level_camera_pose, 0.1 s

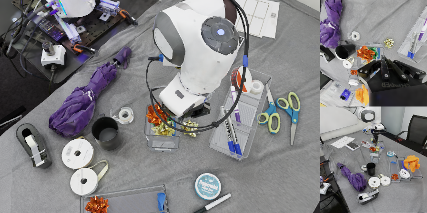R 54 673 315, -13 99 1, 99 13 -6, 3. Camera 847, 0 89 46, 100 0 0
R514668329487599501599513494003

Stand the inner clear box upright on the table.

R514668330487599501599513494000
